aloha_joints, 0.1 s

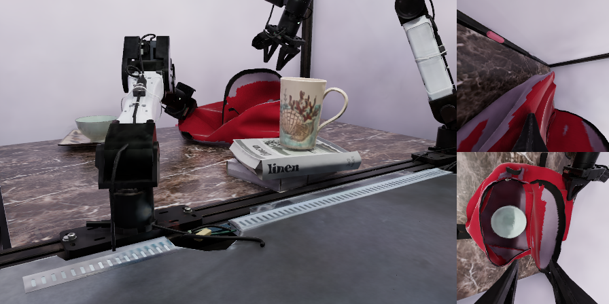R joints 38 113 120 -71 8 -72, 394 -149 226, 41 15 -90, 87 23 43, 48. L joints -27 159 138 -6 31 -57, 597 3 83, 45 -81 -38, -10 -47 88, 0. Camera -552 563 269, 83 -49 -25, -51 -86 -1
[-0.473, 2.770, 2.405, -0.097, 0.547, -0.993, 0.00, 0.671, 1.978, 2.086, -1.236, 0.132, -1.248, 0.51]

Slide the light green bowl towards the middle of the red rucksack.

[-0.479, 2.784, 2.415, -0.093, 0.543, -0.989, 0.00, 0.681, 2.006, 2.114, -1.253, 0.163, -1.242, 0.51]
